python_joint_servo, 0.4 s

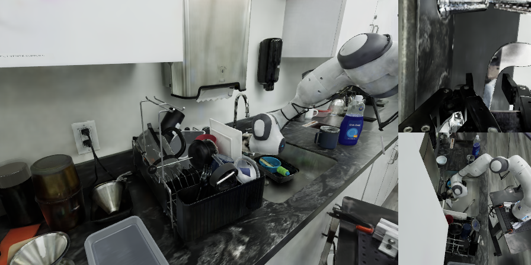R joints -61 70 40 -88 136 144 -103, 758 -299 211, 98 -7 -18, 18 1 98, 41. Camera 244 552 622, 55 -76 -35, -81 -58 -1
arm.servo_j([-1.060, 1.213, 0.692, -1.537, 2.374, 2.521, -1.805])
arm.gripper.move(0.041)

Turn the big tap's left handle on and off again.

arm.servo_j([-1.158, 1.138, 0.701, -1.709, 2.348, 2.464, -1.810])
arm.gripper.move(0.040)
